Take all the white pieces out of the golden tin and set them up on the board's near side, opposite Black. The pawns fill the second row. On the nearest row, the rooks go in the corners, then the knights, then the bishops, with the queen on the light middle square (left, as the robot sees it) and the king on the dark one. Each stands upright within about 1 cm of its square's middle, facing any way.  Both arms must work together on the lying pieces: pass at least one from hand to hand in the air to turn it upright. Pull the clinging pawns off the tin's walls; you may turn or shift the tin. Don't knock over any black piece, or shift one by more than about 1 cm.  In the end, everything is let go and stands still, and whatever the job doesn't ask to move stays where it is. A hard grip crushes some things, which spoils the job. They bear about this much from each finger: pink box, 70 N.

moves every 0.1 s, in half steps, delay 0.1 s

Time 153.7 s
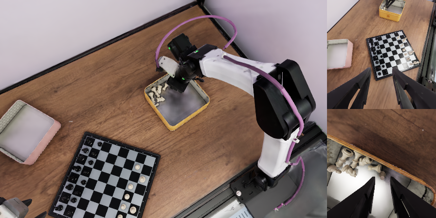C569 R513684343472595516548499588031 L429640239538575554583498444043

R493500504
R493500504
R493500504
R493500503
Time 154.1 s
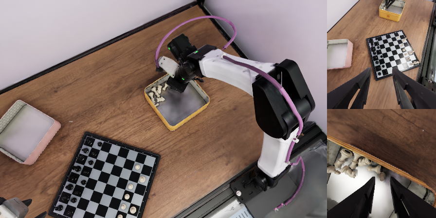C569 R512685344472594517548499588031 L429640239538575554583498444043

R496500501
hold
R497502497
hold
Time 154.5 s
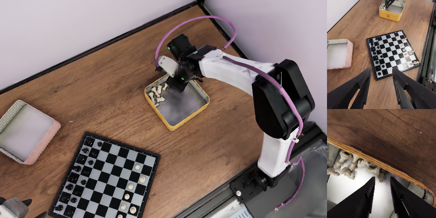C569 R512685344472594518548498587031 L429640239538575554583498444043

hold
hold
hold
hold
R502500500500500500474
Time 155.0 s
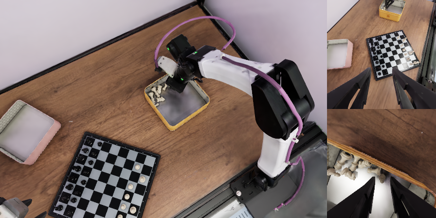C569 R512685344472594518549498587031 L429640239538575554583498444043

R502500500500500500474
R502500500500500500485
hold
hold
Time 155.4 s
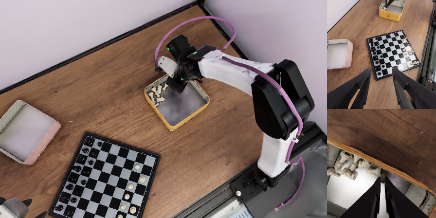C569 R512685344472594518549498587007 L429640239538575554583498444043

hold
R504480499
R507460497
R507424496
R507388496
R496374474
R482374455505498505500
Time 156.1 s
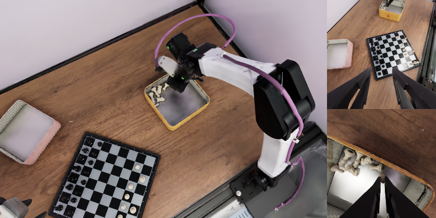C569 R512681343473595516549499587007 L429640239538575554583498444043

R480398436503498505500
R472430419501496502500
R473458414
R478476411
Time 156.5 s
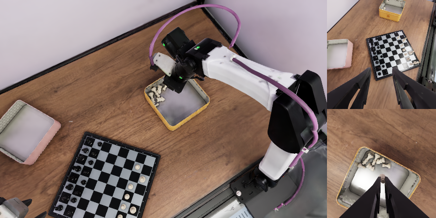C569 R508669335471594517546498589007 L429640239538575554583498444043

R476478408500500500500
R473472414
R469468421505502505500
R469468423504504507500
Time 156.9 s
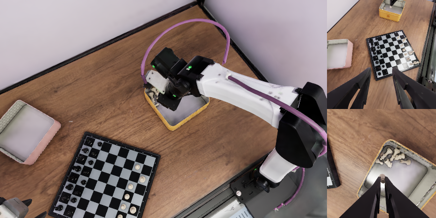C569 R504670319473595514543499590007 L429640239538575554583498444043

R466468424504504507500
R466470426506504508500
R464470424506504508500
R465470422506504508500
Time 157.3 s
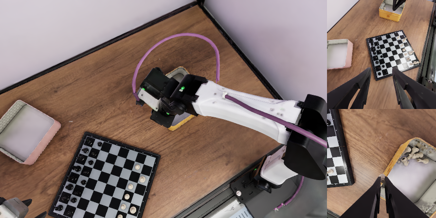C569 R498670306473595513542499591007 L429640239538575554583498444043

R464470426504504509500
R464470426504504509500
R466472426504506509500
R466472424504506507500
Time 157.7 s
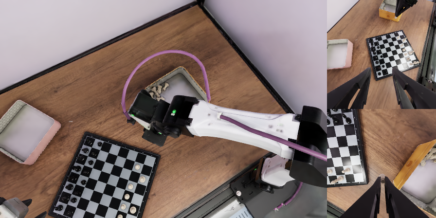C569 R493669292473595512539499592007 L429640239538575554583498444043

R466472424504506507500
R464472424504506509500
R463472428504506509500
R460472427504506507500
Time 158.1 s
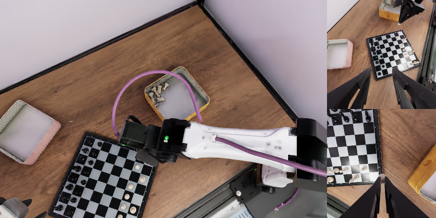C569 R489669278472595513538499592007 L429640239538575554583498444043

R456472426503504507500
R455476428503504507500
R466502436501506502500
R473522448502506500500
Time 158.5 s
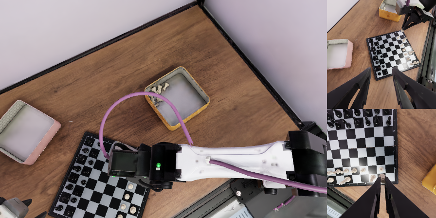C569 R482668265469594512536500593007 L429640239538575554583498444043

R476530462503506503500
R474516478503506505500
R477514493504506509500
R485518503503506507500
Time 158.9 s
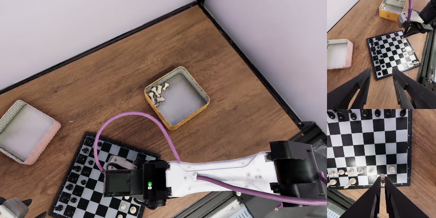C569 R480674258471595513537499593007 L429640239538575554583498444043

R490524506503504505500
R493524504
R491520504
R491512504503502505500
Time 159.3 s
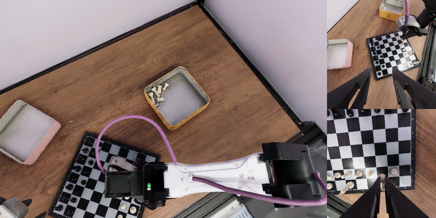C569 R480678258471595513538499592007 L429640239538575554583498444043

R491510504503502505500
R493512504
R493514504
R495512505
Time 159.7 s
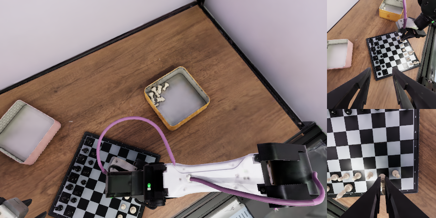C569 R480680258470595513538499592007 L429640239538575554583498444043

R495506505
R493500504
R493496504
R495496505
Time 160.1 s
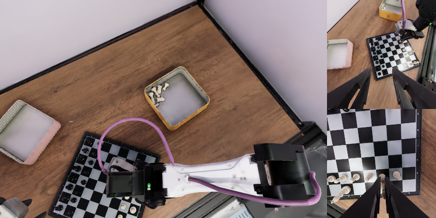C569 R480682258470594513538500592007 L429640239538575554583498444043

R495496505
R497496503
R497496503
R498498501
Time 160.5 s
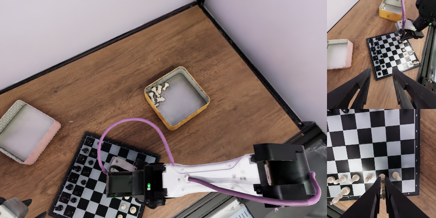C569 R479682258470594514539499592007 L429640239538575554583498444043

hold
hold
hold
hold
R499498498500500500523
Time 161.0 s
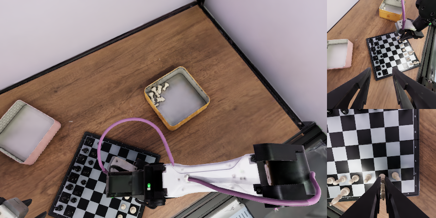C569 R479681259469594515539498592007 L429640239538575554583498444043

R499498498500500500523
R499498498500500500517
hold
hold
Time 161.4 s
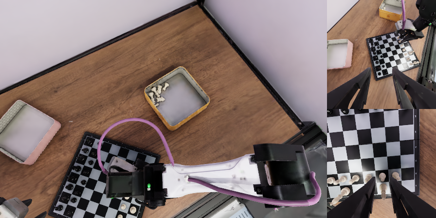C569 R479681259469594515539498592029 L429640239538575554583498444043

hold
R500476500
R502454499
R510426517500494498500
R519406533501490496500
R533418561499484494500
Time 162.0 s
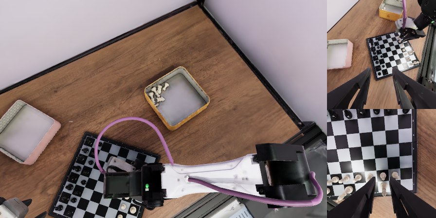C569 R479678259470594515539498592029 L429640239538575554583498444043

R541436581498476491500
R546462591498472489500
R547480587497466485500
R543482578497462487500
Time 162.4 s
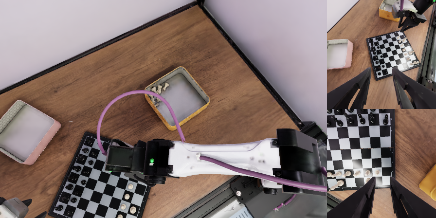C569 R483671272473595514534496594029 L429640239538575554583498444043

R540480573496460489500
R536478576496460491500
R536480576496460491500
R536484576496460489500
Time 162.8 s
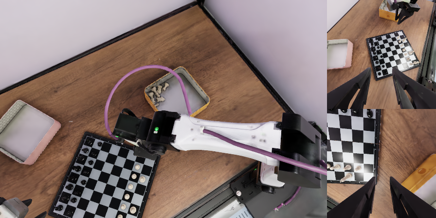C569 R488670285478597511522494597029 L429640239538575554583498444043

R538494575495460486500
R540502573493460484500
R543504572492460484500
R543502572492460484500
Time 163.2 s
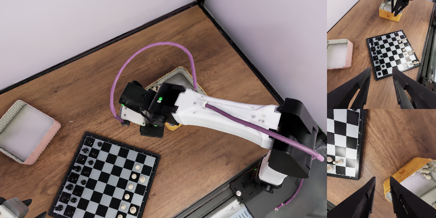C569 R492669300482598509509492599029 L429640239538575554583498444043

R543498572491460486500
R544498568491460486500
R544500566491462486500
R544502559491464486500
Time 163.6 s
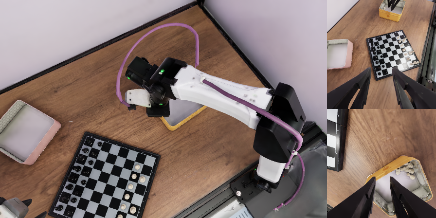C569 R497669314487599507496492600029 L429640239538575554583498444043

R538502550491466488500
R536502539491470488500
R528500521490476491500
R526506512490480491500
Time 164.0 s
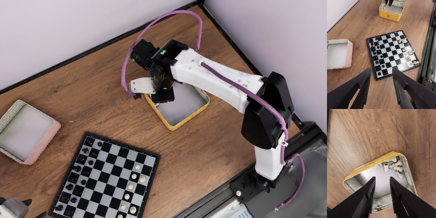C569 R500670324491599505484493598029 L429640239538575554583498444043

R525510508491484494500
R522514509491488494500
R520514511493490496500
R518512510493490496500
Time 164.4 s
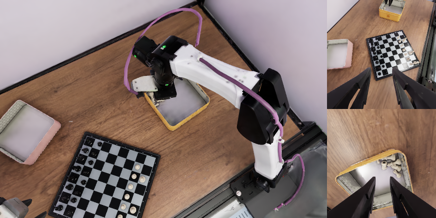C569 R502671326493600504478495597029 L429640239538575554583498444043

R516510510495490497500
R516508510494492499500
R516508510494492499500
R515506508494494499500
